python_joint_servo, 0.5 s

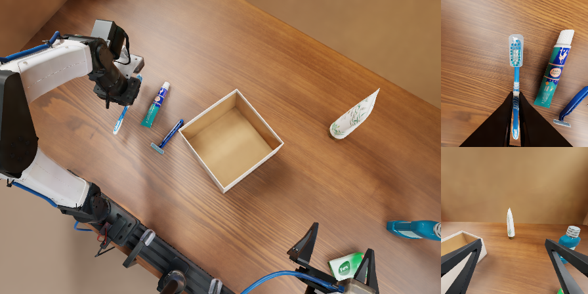R joints 5 1 2 0 -4 2, 241 -219 222, 99 14 2, 14 -99 -4, 100. L joints 24 100 57 -44 0 8, 274 373 44, 7 1 -100, 31 -95 1, 11. Camera 146 -22 758, 22 15 -96, 56 -83 0
right.servo_j([0.081, 0.010, 0.028, 0.005, -0.073, 0.040])
right.gripper.move(0.100)
left.servo_j([0.422, 1.743, 0.998, -0.762, 0.006, 0.143])
left.gripper.move(0.011)

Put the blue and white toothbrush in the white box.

left.servo_j([0.084, 1.587, 1.192, -1.035, 0.060, 0.343])
left.gripper.move(0.000)
